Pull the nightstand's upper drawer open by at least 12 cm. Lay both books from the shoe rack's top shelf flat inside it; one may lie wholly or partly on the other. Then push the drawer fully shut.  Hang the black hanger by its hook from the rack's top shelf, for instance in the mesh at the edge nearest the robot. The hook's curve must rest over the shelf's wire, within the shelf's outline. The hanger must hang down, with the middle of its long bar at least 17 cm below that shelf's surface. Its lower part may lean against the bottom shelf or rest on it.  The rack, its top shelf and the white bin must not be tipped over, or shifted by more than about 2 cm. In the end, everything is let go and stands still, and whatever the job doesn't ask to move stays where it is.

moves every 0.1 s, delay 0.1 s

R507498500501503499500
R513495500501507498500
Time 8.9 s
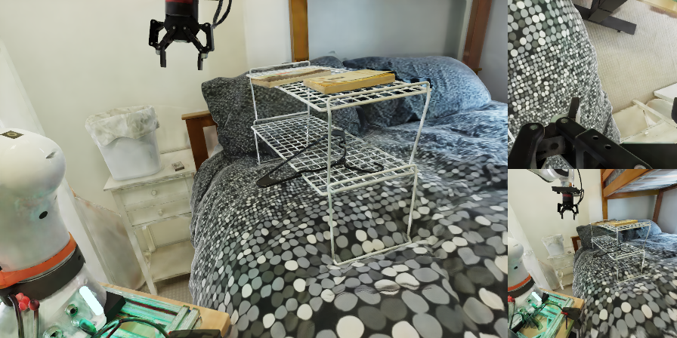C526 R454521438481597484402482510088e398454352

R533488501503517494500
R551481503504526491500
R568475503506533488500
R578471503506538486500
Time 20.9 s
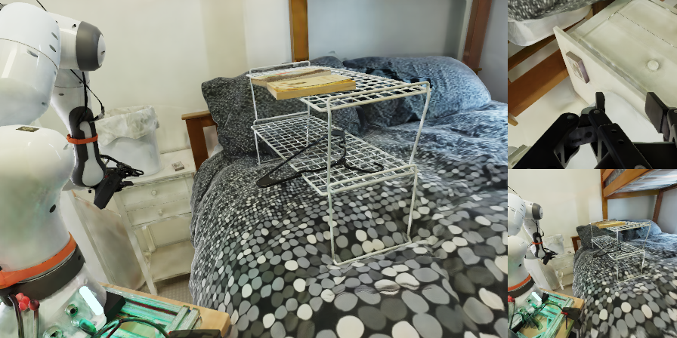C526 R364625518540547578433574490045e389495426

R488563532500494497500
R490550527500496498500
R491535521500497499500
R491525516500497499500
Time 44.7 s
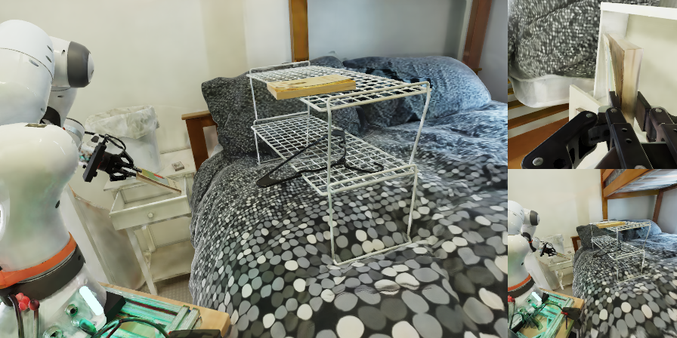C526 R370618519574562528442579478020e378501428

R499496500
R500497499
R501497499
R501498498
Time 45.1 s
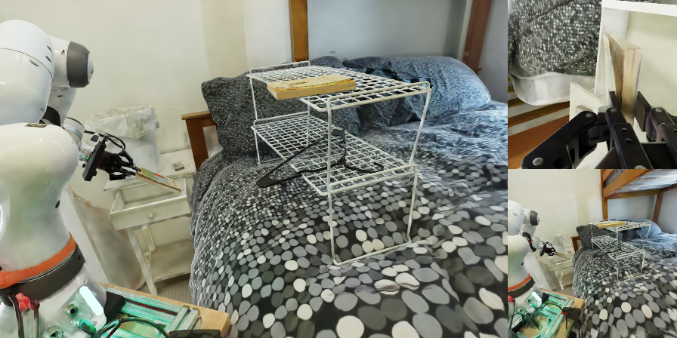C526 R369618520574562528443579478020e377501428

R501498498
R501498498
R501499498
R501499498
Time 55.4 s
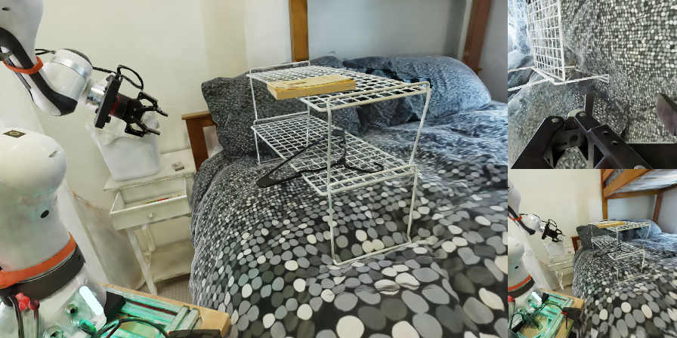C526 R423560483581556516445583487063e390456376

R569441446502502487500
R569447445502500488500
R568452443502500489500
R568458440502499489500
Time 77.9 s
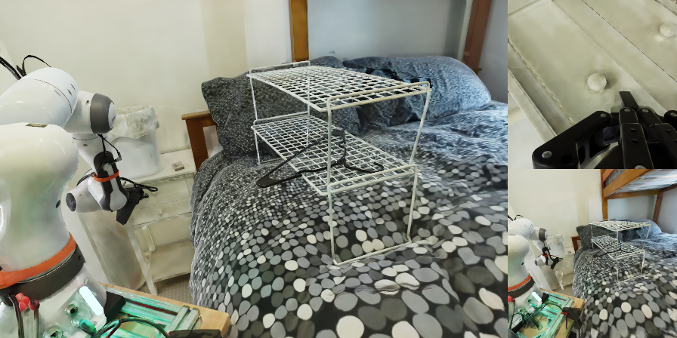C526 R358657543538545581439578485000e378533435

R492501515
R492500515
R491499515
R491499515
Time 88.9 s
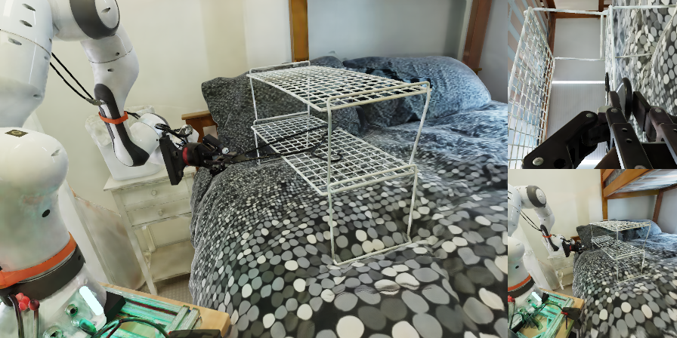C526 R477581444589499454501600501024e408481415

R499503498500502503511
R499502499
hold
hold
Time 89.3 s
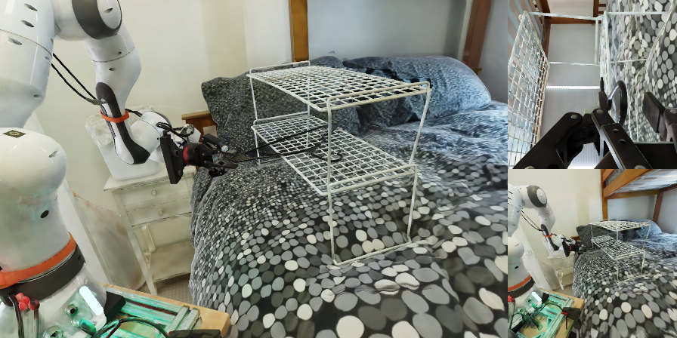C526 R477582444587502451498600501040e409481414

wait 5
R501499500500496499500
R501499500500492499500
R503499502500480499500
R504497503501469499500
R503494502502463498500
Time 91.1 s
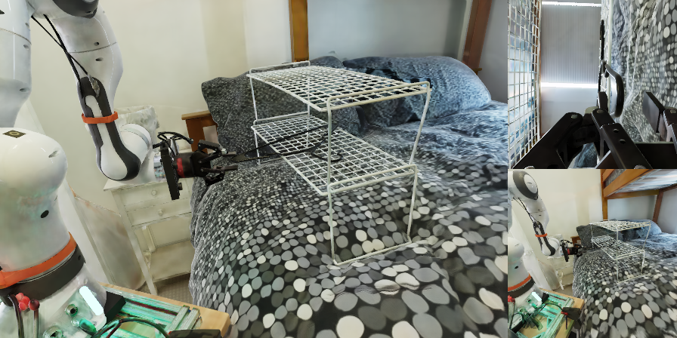C526 R478583445600502498498600498040e406471404

R502496503503497500500
R502496501502497500500
R501497500
R500498500
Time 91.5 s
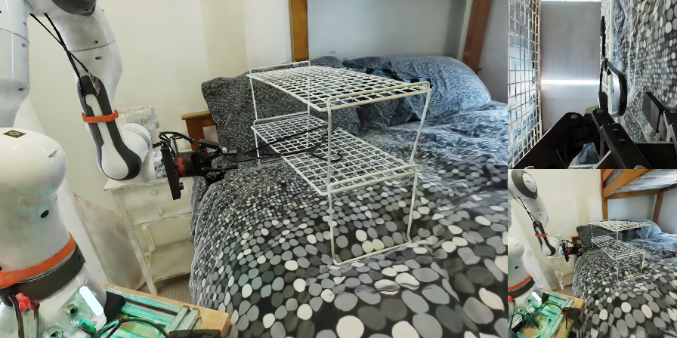C526 R479583446600502501498600500040e406470403

hold
hold
hold
hold
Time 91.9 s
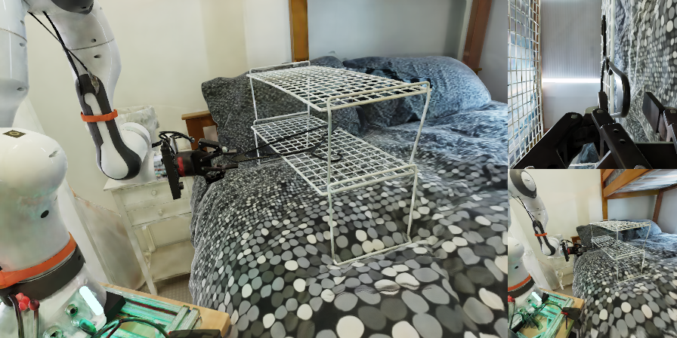C526 R479582446600502502498600500040e406469402

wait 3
R504501503501499500500
R507501506501496500500
R507501505501497500460
R505501503501498500460
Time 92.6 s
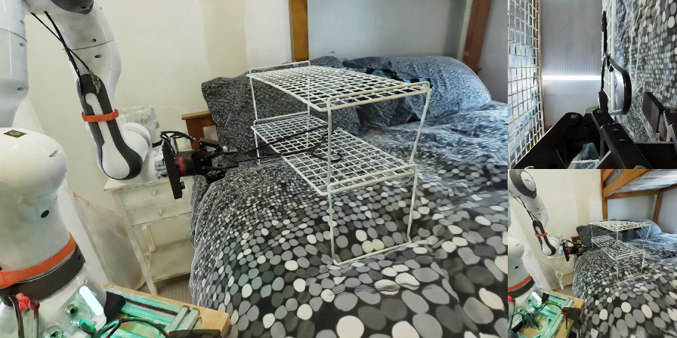C526 R480582447600501504499600501038e406469402

R502501500501499501464
R501501500501500501475
R501501499500500500485
R501500499500500500493
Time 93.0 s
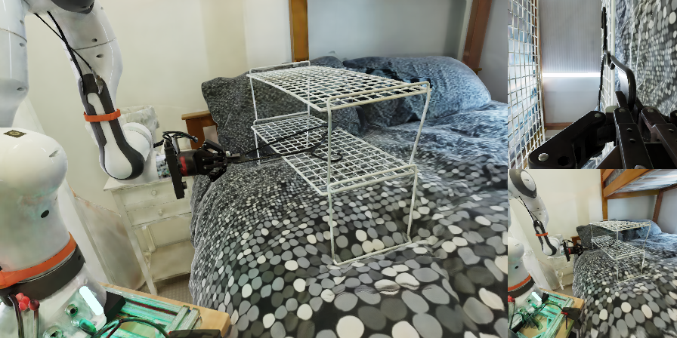C526 R480582447600502505498600501008e406469402

R501500499500500500493
R501500499500500500493
hold
hold
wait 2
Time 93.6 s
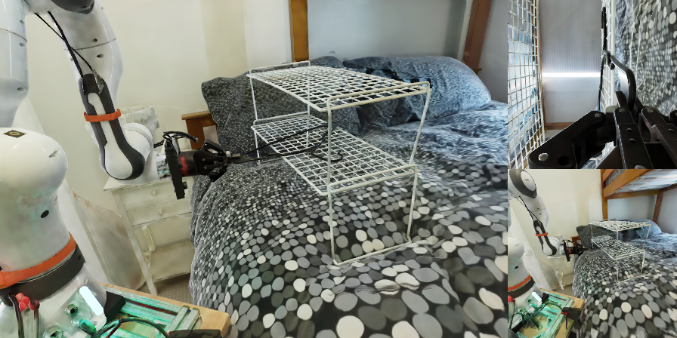C526 R481582447600502505498600501008e406469402

R500498500500500499493
R499496501500500498493
R499491501500500494493
R499485501501500490493
R492482503499502487493
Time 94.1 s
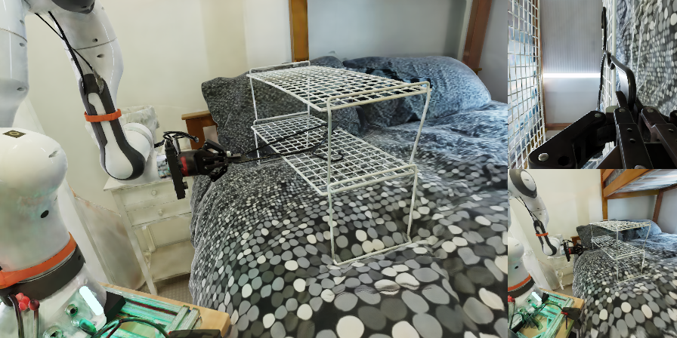C526 R481581447600500505500600502008e406470402

R483484506498504486493
R463491513494509488493
R446497518490514490493
R435501523487517491493
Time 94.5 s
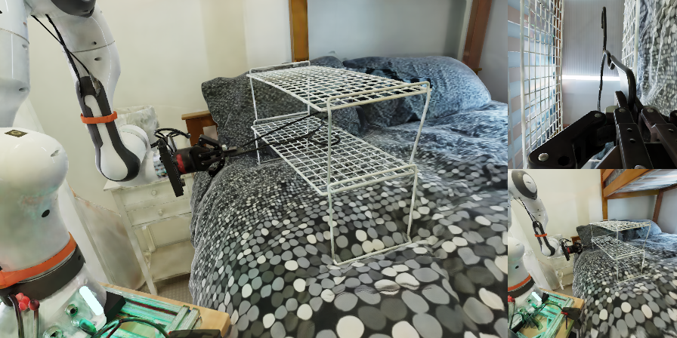C526 R477576447600490501510600501008e404471405

R430503526485519492493
R433505524484520492493
R437507521483521492493
R455508514479518491493
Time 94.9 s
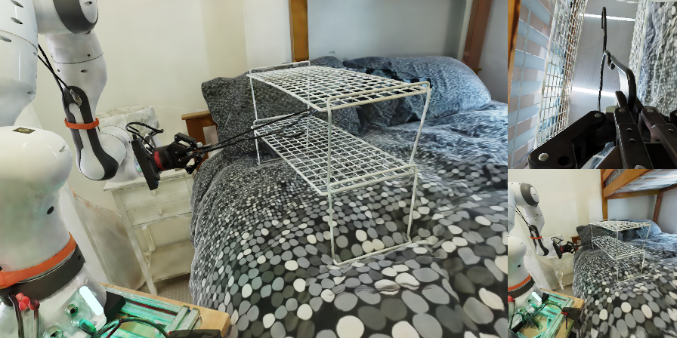C526 R458574454598484489515598488008e397478413

R471509508474514490493
R485509503470511489493
R492507499468510488493
R495504500467508487493
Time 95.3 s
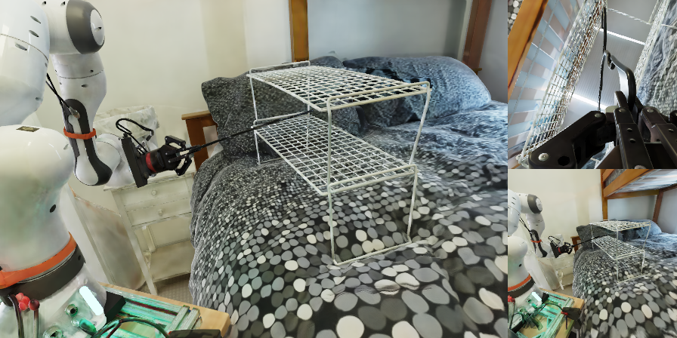C526 R450575457595473484520592465008e394487421

R495502504467507487493
R494500506467505487493
R493499507468505487493
R493498507471504488493
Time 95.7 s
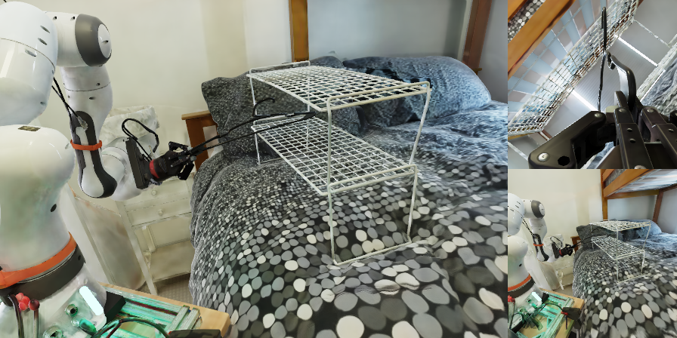C526 R451575457591461489525575439008e393494425

R493498506474504488493
R493498505479503490493
R493497504483502491493
R492497503487502493493
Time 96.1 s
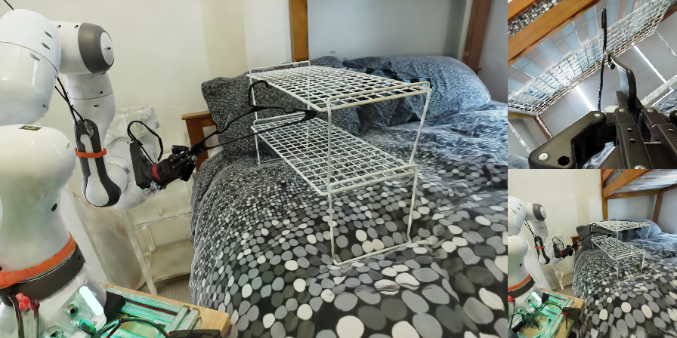C526 R451576458588453496528558423008e392497427

R492497503490501493493
R492497502492501494493
R492497502494501494493
R492498502495500495493
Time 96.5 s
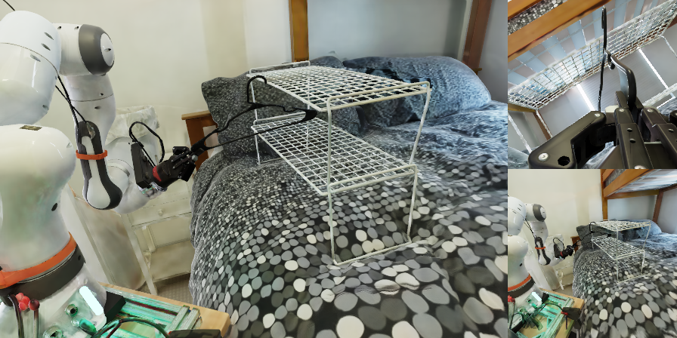C526 R451575458587451499528552419008e392498428

R492498502496500495493
R492498502496500495493
R492499502497500496493
R494500502498500497493
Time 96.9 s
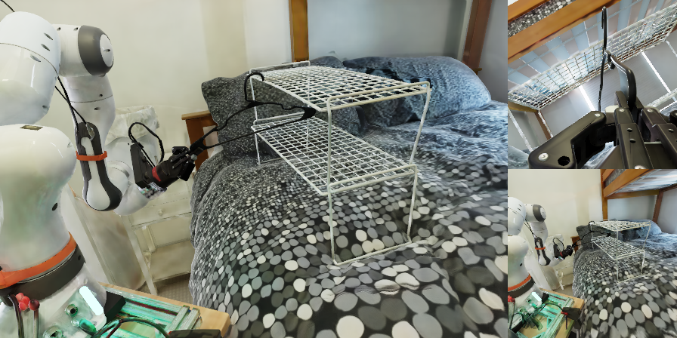C526 R450575458586449500529549418008e391499428

R497501501
hold
hold
R502500500
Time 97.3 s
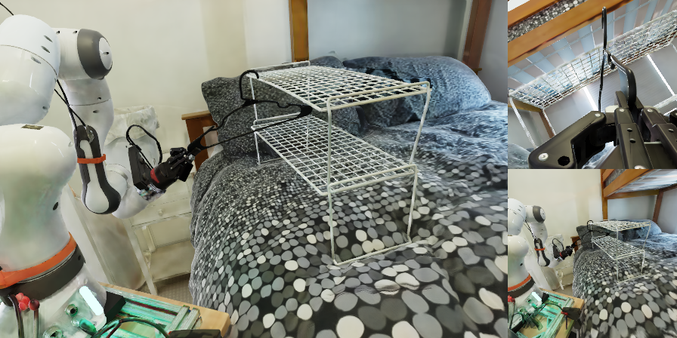C526 R449575459585447502531546417008e390500429

hold
hold
hold
R501501498
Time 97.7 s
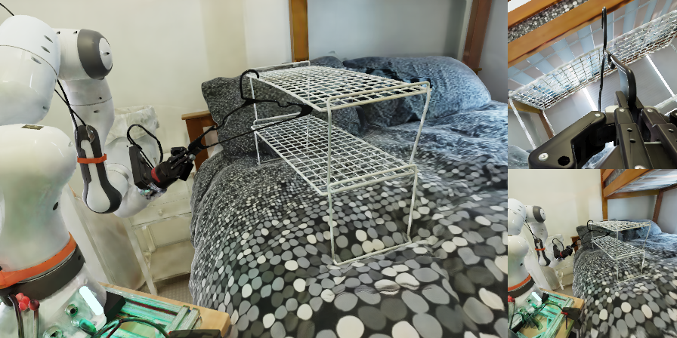C526 R449575459585447501531547417008e390500429

R501501498
R501501498
R501501498
R501501498
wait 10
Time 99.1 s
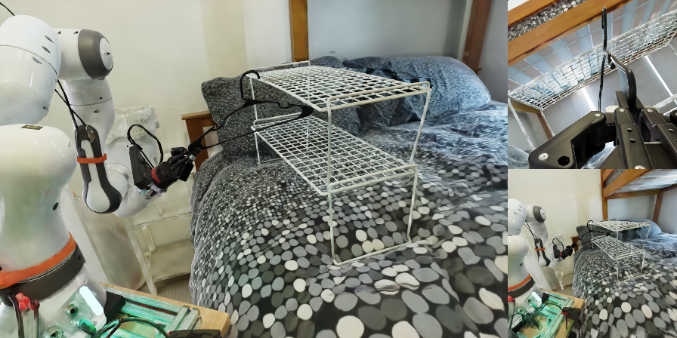C526 R449575459585447501530547417008e390500429

R504499502499500500493
R507499505
R516499510498501501493
R525499516497501501493
R534499520497501502493
R540498521
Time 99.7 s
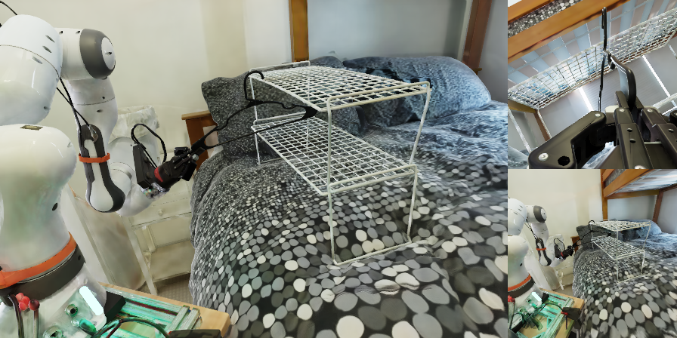C526 R453575460585448500528547416008e392500429

R541498520
R540497519
R527498517498498501493
R514500515498498502493
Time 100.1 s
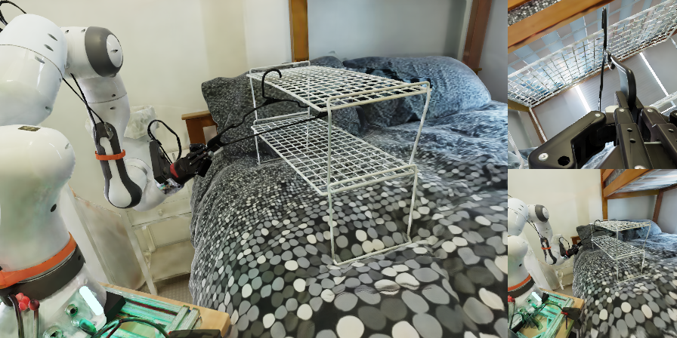C526 R464575463586449499527547416007e397501429

R502505515497498502493
R494509517497498503493
R492511519497497503493
R490513519497497502493
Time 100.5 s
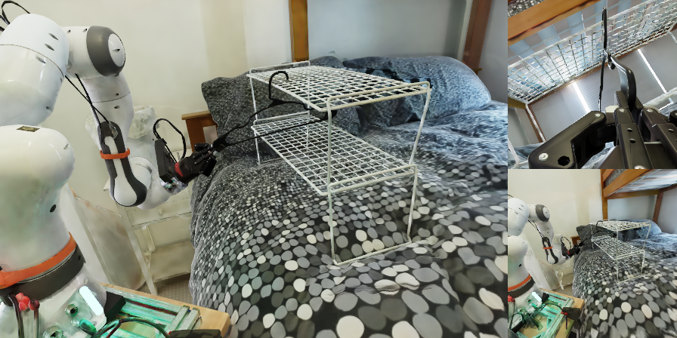C526 R467577465587451499525547415007e398501429

R492511517497498501493
R494510515497498501493
R495509513497498501493
R496507511498498501493
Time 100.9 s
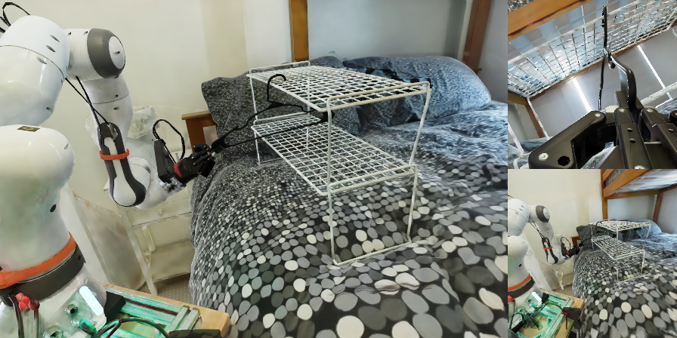C526 R465579467588452499525547415007e397502429

R497504509498498500540
R498502509498498500540
R499501508498498500540
R499501507499498499530
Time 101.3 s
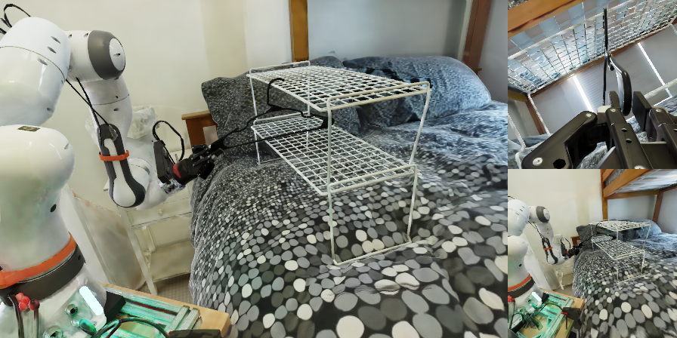C526 R464580468588453500525546415025e397503430

R501500504499499499521
R501500502499499499511
hold
hold
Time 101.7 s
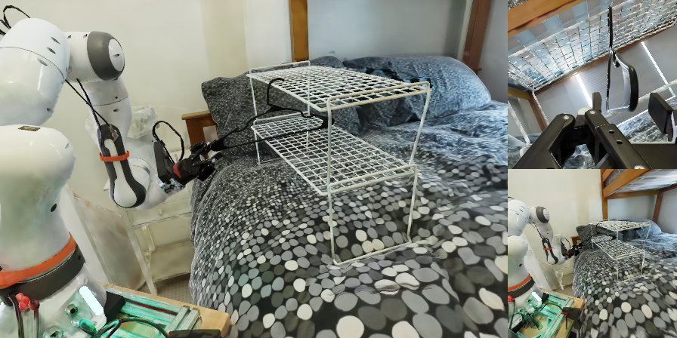C526 R464580469588452502526545415051e396503430

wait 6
R496499498
R491498496
R477496492
R465494488
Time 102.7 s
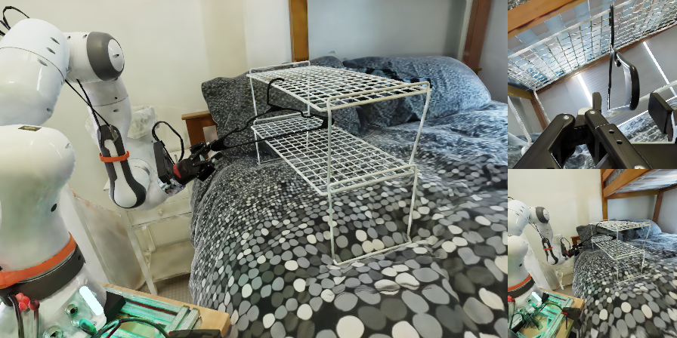C526 R463580470588452503527545415051e395503430

R453480485
R446464484
R452455485
R461452487
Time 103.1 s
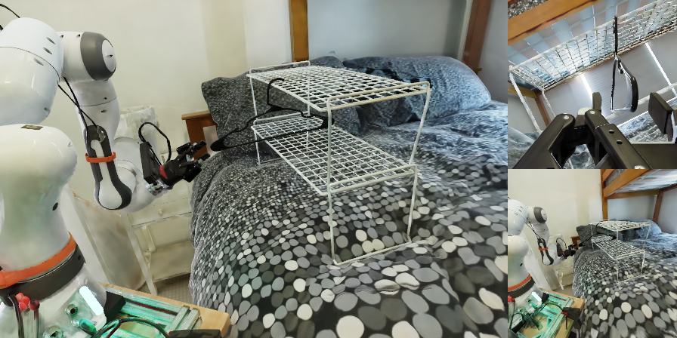C526 R451578469587452504528544415051e391501429

R475458487
R485466487501503501500
R492476487
R496483488
